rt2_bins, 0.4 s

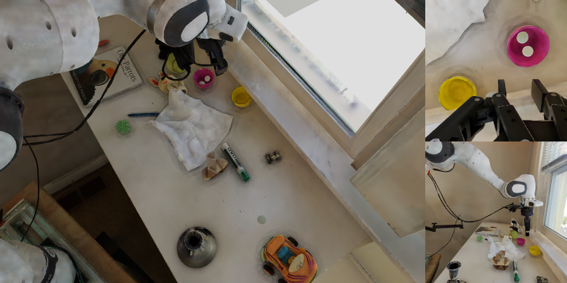R 682 -15 91, 14 -3 -99, 48 88 4, 35. Camera 234 -392 812, 33 30 -90, 65 -76 -1

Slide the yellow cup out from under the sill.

0 122 81 116 103 85 155 24
